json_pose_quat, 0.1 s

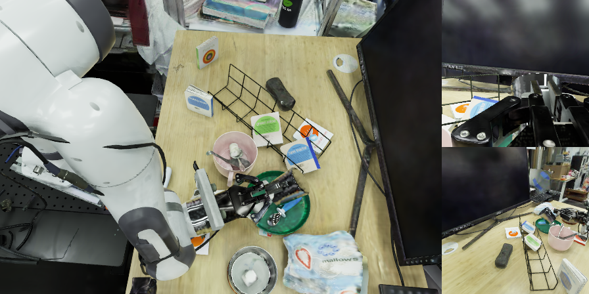R 574 -96 134, 91 40 12, 40 -92 -1, 14. Camera 456 -337 797, -3 46 -89, 100 7 0
{"arm": {"position": [0.574, -0.096, 0.134], "rotation": [0.157, -0.651, -0.132, -0.731], "gripper": 0.014}}

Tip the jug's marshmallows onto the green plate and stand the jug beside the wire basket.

{"arm": {"position": [0.576, -0.094, 0.140], "rotation": [0.158, -0.662, -0.139, -0.719], "gripper": 0.000}}
